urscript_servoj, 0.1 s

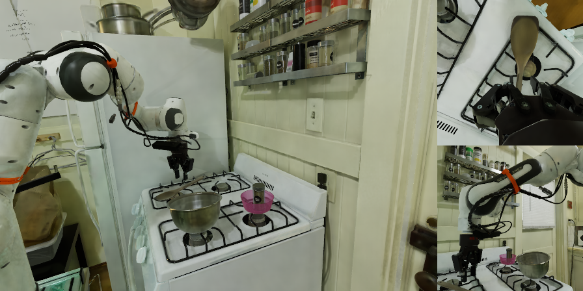R joints 23 24 20 -101 -9 122 11, 491 424 115, -2 0 -100, -56 83 1, 44. Camera 273 -532 468, 38 90 -22, 91 -40 -6
servoj([0.3996, 0.4270, 0.3508, -1.7613, -0.1581, 2.1379, 0.1987])
rq_move(126)

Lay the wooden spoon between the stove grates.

servoj([0.4138, 0.4380, 0.3511, -1.7605, -0.1709, 2.1548, 0.2129])
